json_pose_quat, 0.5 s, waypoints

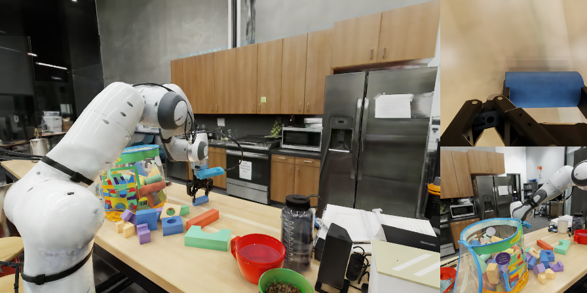R 669 146 21, -2 1 -100, -93 38 2, 70. Camera -173 -480 457, 85 51 -16, 51 -86 -2
{"arm": {"position": [0.669, 0.146, 0.021], "rotation": [0.004, 0.557, -0.830, -0.007], "gripper": 0.070}}

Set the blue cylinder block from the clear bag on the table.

{"arm": {"position": [0.673, 0.146, 0.021], "rotation": [0.002, 0.557, -0.831, -0.001], "gripper": 0.031}}
